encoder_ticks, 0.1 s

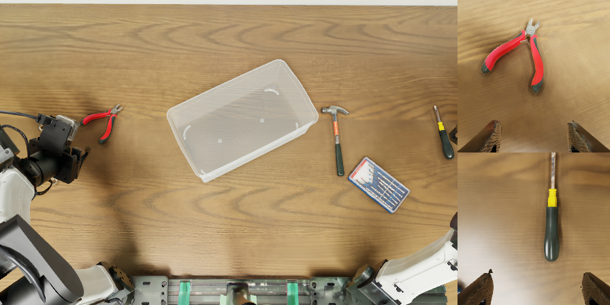R joints -42 111 89 -56 -15 -47, 332 -499 122, 30 5 -95, 10 -99 -2, 61. L joints 36 87 44 -23 35 52, 306 363 93, 61 -26 -75, -39 -92 1, 47. Camera 30 25 903, 31 0 -95, 1 -100 0
1568,3312,3061,1409,1883,1512,61,2460,3035,2554,1784,2449,2639,47

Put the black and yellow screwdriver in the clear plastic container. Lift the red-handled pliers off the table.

1564,3357,3132,1373,1906,1504,60,2460,3035,2554,1783,2449,2639,46
